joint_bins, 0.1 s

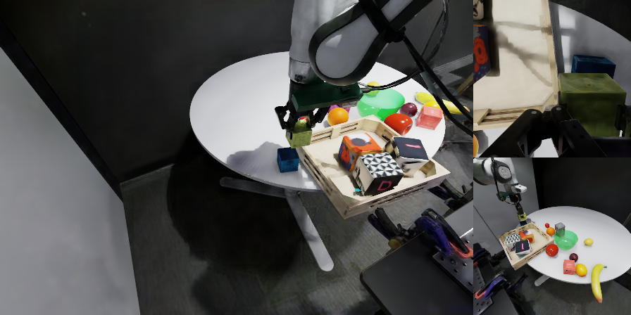R joints 12 22 9 -125 -7 146 43, 527 202 129, 0 -1 -100, 27 96 -1, 46. Camera 144 540 546, 66 -25 -71, -43 -90 -8

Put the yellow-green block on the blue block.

129 132 128 130 127 130 130 16
